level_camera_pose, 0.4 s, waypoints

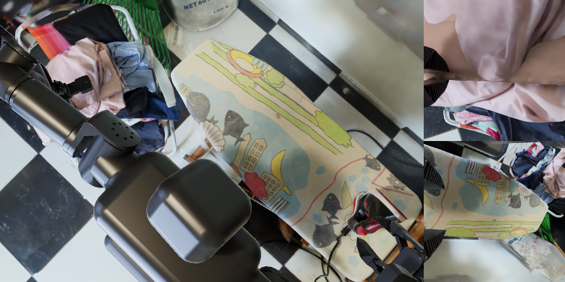R 342 878 -50, -29 76 58, 52 -39 76, 52. L -513 1435 359, -1 100 0, 44 0 -90, 9. Camera 1221, 0 99 17, 100 0 0
R585719238471576558552461576052 L372859340499600500544500410009

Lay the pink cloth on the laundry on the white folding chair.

R585720238471576558552461576052 L373860340499600500544500410000
